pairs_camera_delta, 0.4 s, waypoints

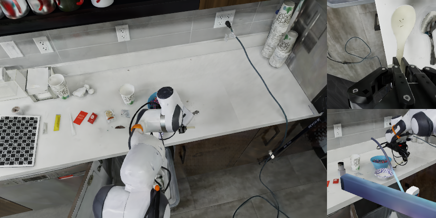R 107 95 1246, 29 48 83, -2 -86 50, 11. Camera 1206, 0 -53 -85

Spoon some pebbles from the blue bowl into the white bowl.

position x=+6 y=+26 z=+56 rotation rx=-1.8 ry=-6.0 rz=+6.0 grip=-11
